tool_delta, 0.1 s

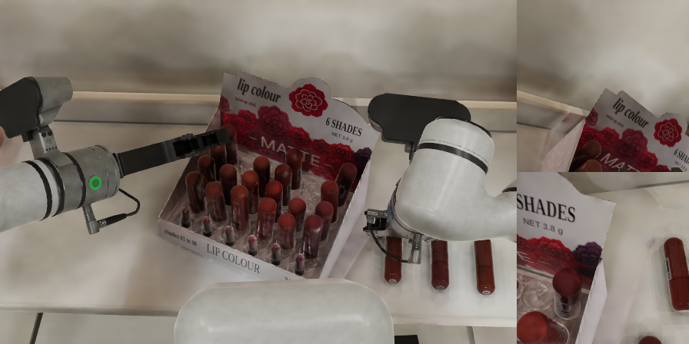R 171 713 501, 6 90 44, 99 0 -14, 35. L -62 604 555, 67 39 63, 69 -64 -34, 41. Camera 722, 0 77 64, 100 0 0

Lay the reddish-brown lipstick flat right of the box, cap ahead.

R515500471499505500506 L500500500500500500501
